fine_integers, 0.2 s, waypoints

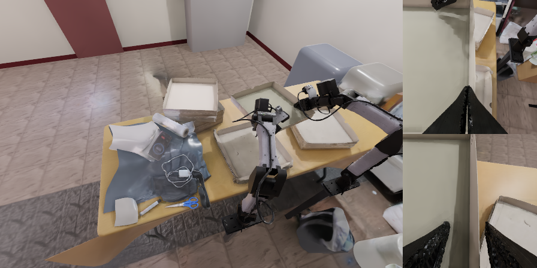R 431 -210 279, 69 9 -72, 13 -99 1, 52. L 293 50 298, 10 -75 -65, -99 -14 1, 3. Camera -122 567 950, 60 -18 -78, -30 -95 0
43076,-20985,27855,-28611,-1946,-11668,5241,29344,4958,29779,18456,-15892,8376,280

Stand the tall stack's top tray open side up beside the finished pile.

43234,-21608,27341,-28541,-1939,-11823,5242,29316,5053,29925,18412,-15891,8423,0
